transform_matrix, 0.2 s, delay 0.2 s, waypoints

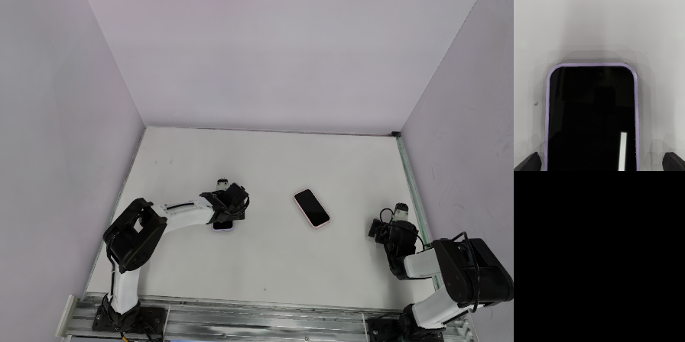R 337 -424 27, 79 -24 -56, 27 96 -4, 95. L 368 159 29, 49 7 -87, 11 -99 -1, 95. Camera -117 17 992, 56 3 -83, 5 -100 0
right matrix: -0.547 0.266 0.794 0.337 0.117 0.963 -0.242 -0.424 -0.829 -0.040 -0.558 0.027; gripper: 0.095
left matrix: 0.863 0.114 0.492 0.368 0.093 -0.993 0.066 0.159 0.496 -0.011 -0.868 0.029; gripper: 0.095

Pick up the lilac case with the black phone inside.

right matrix: -0.546 0.266 0.794 0.337 0.117 0.963 -0.242 -0.424 -0.829 -0.040 -0.557 0.027
left matrix: 0.866 0.104 0.489 0.370 0.085 -0.994 0.062 0.165 0.492 -0.013 -0.870 0.015
